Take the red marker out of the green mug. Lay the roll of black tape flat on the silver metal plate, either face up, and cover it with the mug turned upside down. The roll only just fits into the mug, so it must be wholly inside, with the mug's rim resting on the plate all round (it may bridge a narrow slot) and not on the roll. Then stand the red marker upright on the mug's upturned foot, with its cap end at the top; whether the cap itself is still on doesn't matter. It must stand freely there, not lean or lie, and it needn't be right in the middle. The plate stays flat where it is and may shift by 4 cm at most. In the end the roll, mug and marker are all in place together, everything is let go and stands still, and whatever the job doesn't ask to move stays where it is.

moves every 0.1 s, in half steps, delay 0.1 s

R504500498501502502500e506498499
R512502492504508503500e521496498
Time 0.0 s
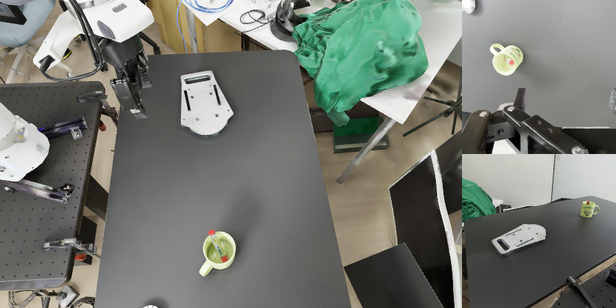C562 R453620344513597480494521598088e328531360

R527504482509516504500e547492496
R540508469513522509500e572490493
R551514459517530512500e595492488
R559520453519536515500e613498484
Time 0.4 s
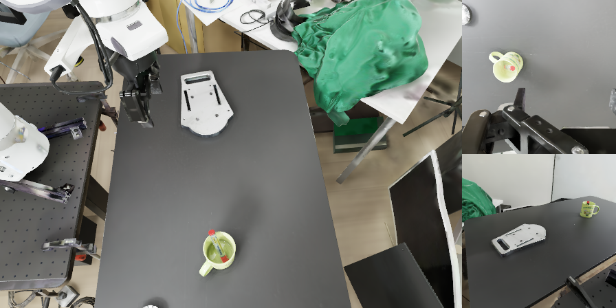C562 R459621339507599485507514599088e337530359

R563530444521538514500e623506478
R568540435521542516500e632518469
R570550425522544518500e637532460
R568560421521544519500e640546454
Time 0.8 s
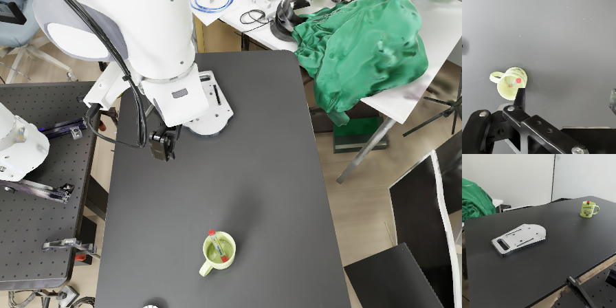C562 R473631325491600502539501592088e365534352

R565570416521544519500e635562448
R555580414521544519500e623574443
R547586416520542517500e614586441
R540590419517538516500e597592440
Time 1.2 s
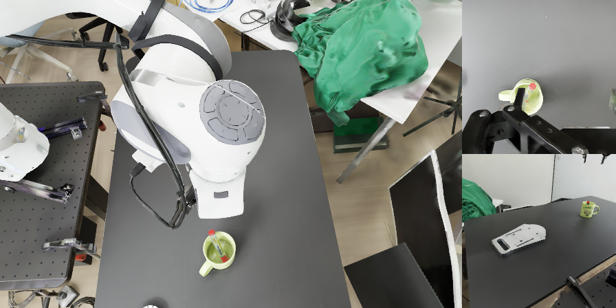C562 R484649307482596521567496574088e390548341

R529588429514534515500e581596444
R522586437514532515500e569598445
R515582445513528513500e554594451
R509572455510522511500e539584458
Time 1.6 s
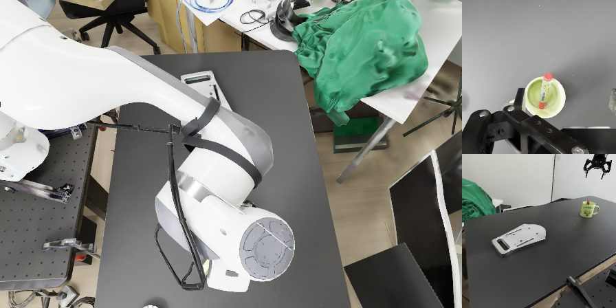C562 R487668293478591536583498555088e405566331

R505558466508516507500e526568467
R503540479505512506500e518550478
R501520488504506504500e509532487
R502504495e504512496
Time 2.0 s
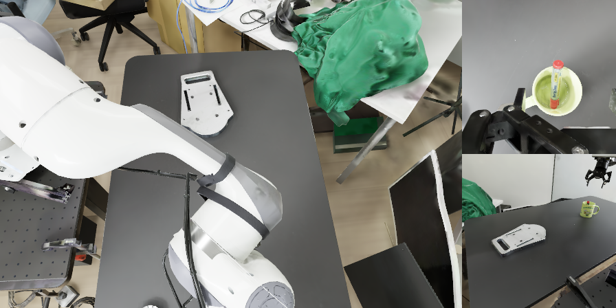C562 R487679288477588541588500547088e409578325

R502496499
hold
hold
hold
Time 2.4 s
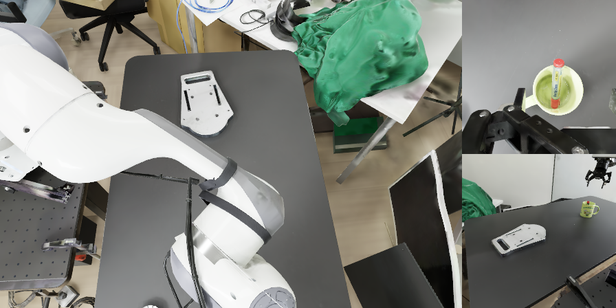C562 R488678288477588542588500547088e410579325

R500506504500500500460
R498514510500500500460
R494534519499498498460
R488546526499496498465
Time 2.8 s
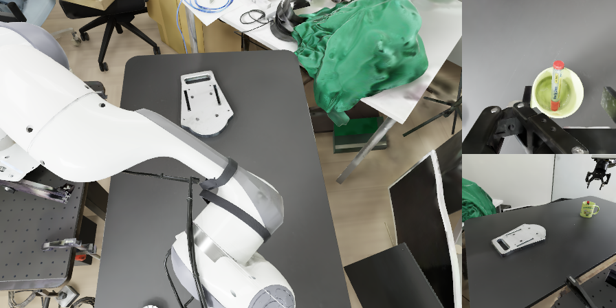C562 R487681290477588542588500548065e410579326

R485554532497496499475
R487554531499496498484
R488548526499498498494
R488544520
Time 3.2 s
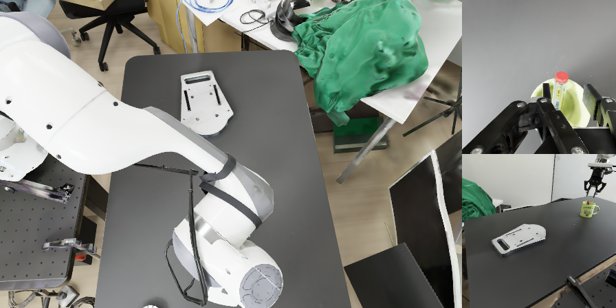C562 R484693296476588540586500550040e411578329

R494532514
R496526513
R499514507
R499510503
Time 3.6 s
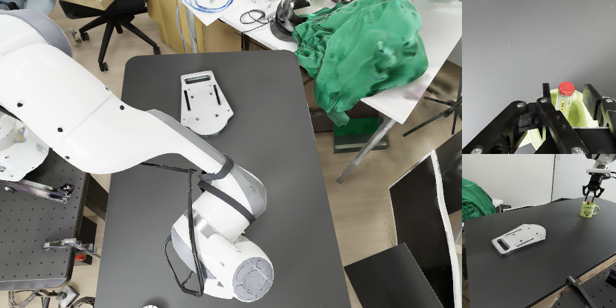C562 R482698299476588540586500550040e412578329

R501504502500500500460
R501502502500500500460
R501502502500500500463
R502500499500500500473
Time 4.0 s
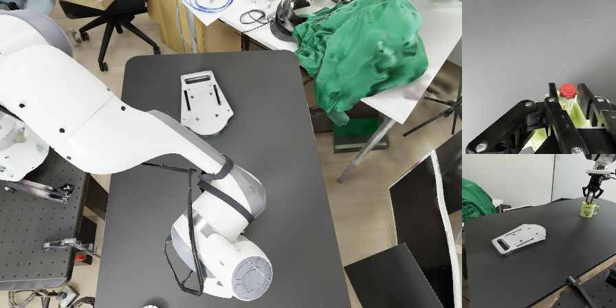C562 R482699299476588540586500550018e412578330

R502502499500500500483
R502502499500500500483
R501492502500500500483
R500482504
R496458509
R490442512
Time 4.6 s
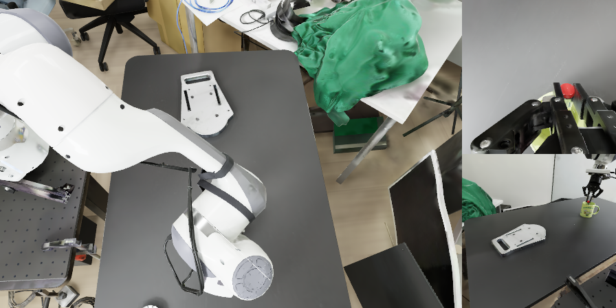C562 R483695299476588540586500550017e411575330

R487432513
R488434513
R488436513
R488436513
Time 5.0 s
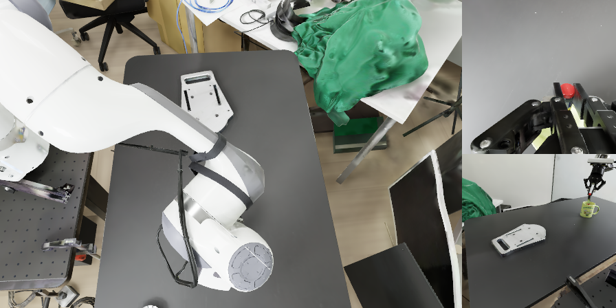C562 R481681302476588540586500550017e406567333

R487436513
R488438513
R491456509
R494474505
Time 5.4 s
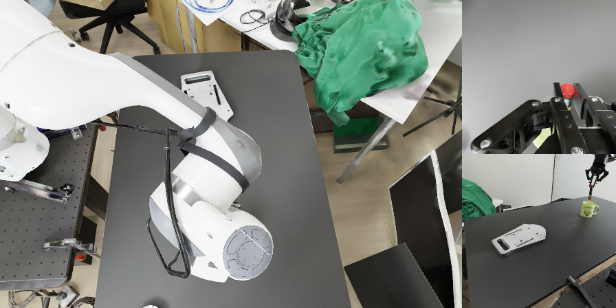C562 R480670304476588540586500550017e403561335

R495494503
R496498502
R496498502
R497498499
R497498499
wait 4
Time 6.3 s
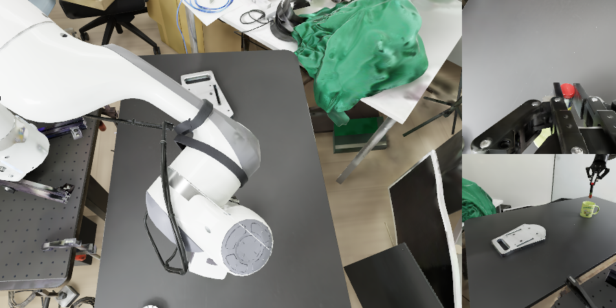C562 R479668305476588540586500550017e402559336

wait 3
R505504506497502499490
R511508513492504497490
R527520527482510496490
R535528538475516495490
R540534545472516494490
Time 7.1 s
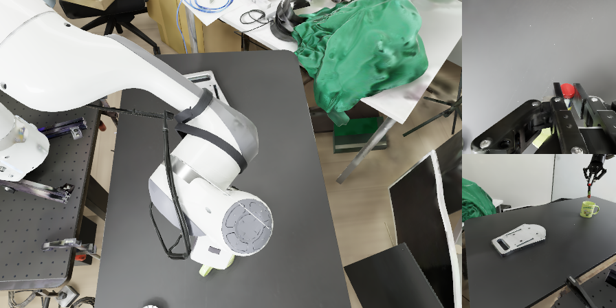C562 R484671309481593532590503544017e402558341

R539534541473516496490
R539534537473518496490
R540536536472518494490
R541540538472516494490
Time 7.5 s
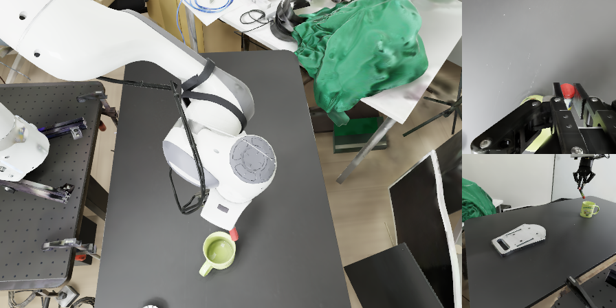C562 R493678318488598515595507531017e403557350

R539542537475516495490
R539542532475516495490
R538544530475516495490
R537546533475516495490
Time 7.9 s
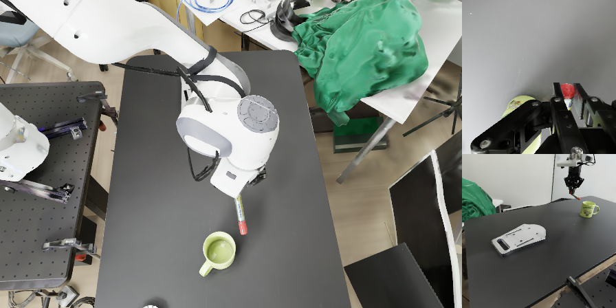C562 R500687326492600498598508518017e407561359

R539546532475514495490
R539548528476514496490
R537550529478514496490
R536552527478514496490
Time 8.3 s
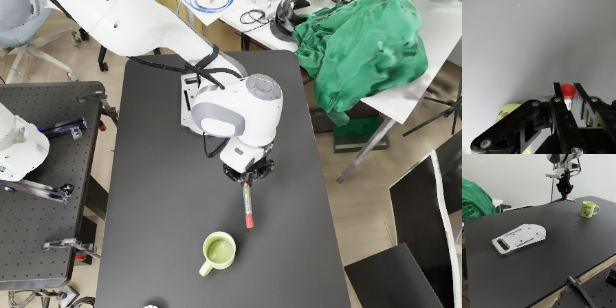C562 R507695333494598484599507508017e412568368

R533552526478514496490
R533552526480512496490
R533552526480512496490
R531552522480512496490
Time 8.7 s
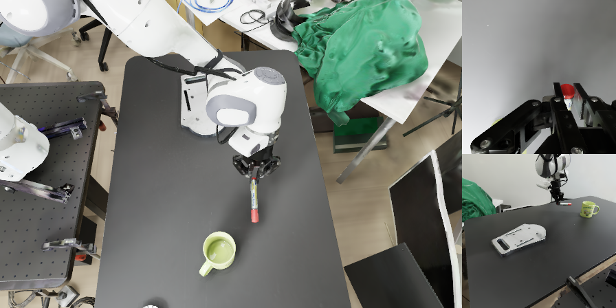C562 R514708340495595468600504497017e417583378

R530554523481512498490
R526554521486510498490
R523550515487508497490
R517540507492504497490
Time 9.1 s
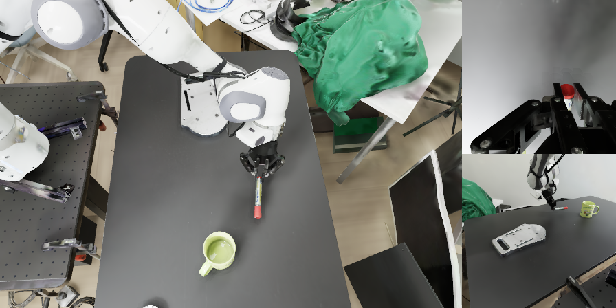C562 R518718344495591458599501489017e420597383

R509534504496502500490
R504520500
R503512496
R502506499500502500525
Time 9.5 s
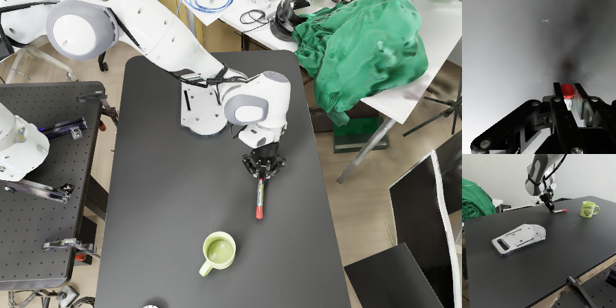C562 R520723345495590456599500489017e421603383

R499506503500502500525
R501504502500500500525
R500504500500500500516
R500494500500500500507
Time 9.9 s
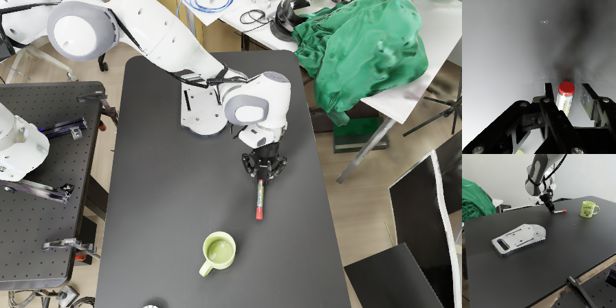C562 R520723345494590456599500488042e420603383

R500486500
R498464501500500500540
R496450500501500502540
R496438500501500502540
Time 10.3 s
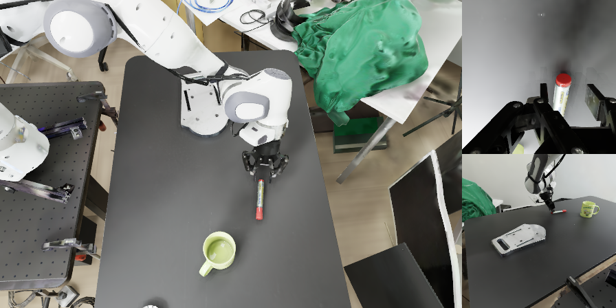C562 R520717345495590456599500488054e420599384

R497438499500500500534
R497438499500500500525
R494440501500500500516
R496438500501500502507
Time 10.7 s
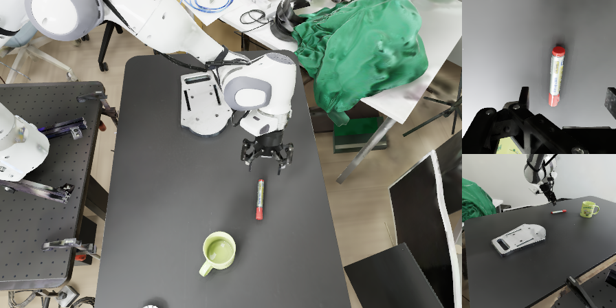C562 R520703345495590456599500488088e417590385

R496438500
R497438499
R496438500
R496442500
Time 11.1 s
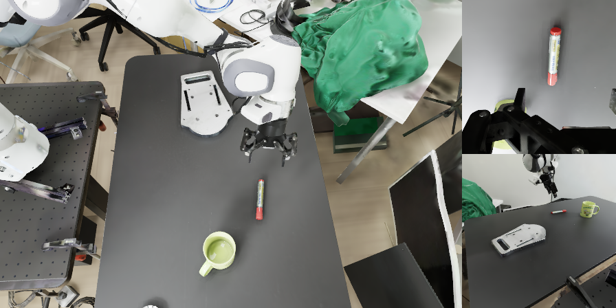C562 R520690345495590457599500488088e415582385

R496444500
R497462499
R497476499
R497494499
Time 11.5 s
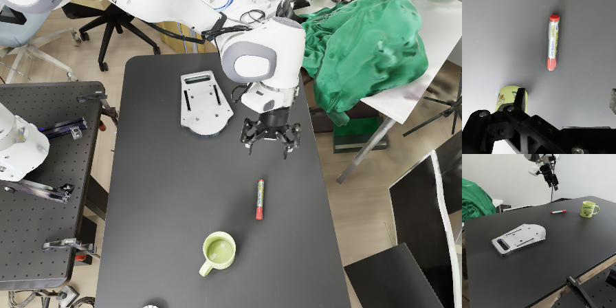C562 R520681345494590457599500488088e413577385

hold
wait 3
R493506481502504499500e502498495
R474520430508520498500e508494471
R447542359520542495500e513488437
